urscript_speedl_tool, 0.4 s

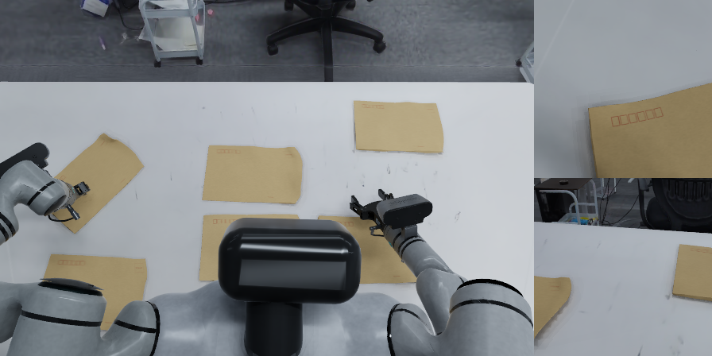R 241 895 393, -20 59 79, 97 1 24, 64. L -461 897 395, -28 89 36, 79 0 62, 46. Camera 944, 0 89 45, 100 0 0

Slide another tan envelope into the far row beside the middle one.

speedl(in_tool([0.064, 0.087, 0.093, 0.08, -0.01, -0.06]), a=5) # right
rq_move(0) # right
speedl(in_tool([-0.008, -0.025, -0.006, -0.18, -0.22, 0.37]), a=5) # left
rq_move(71) # left
